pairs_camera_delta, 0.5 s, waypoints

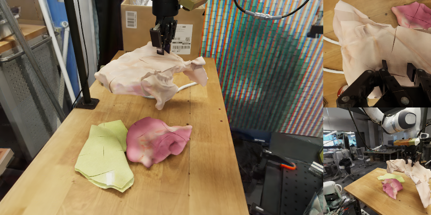R 6 -171 687, -3 82 58, -44 51 -74, 36. Camera 496, 4 -82 -56

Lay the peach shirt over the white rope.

position x=+39 y=-51 z=+106 rotation rx=-0.6 ry=-10.2 rz=-7.1 grip=-36
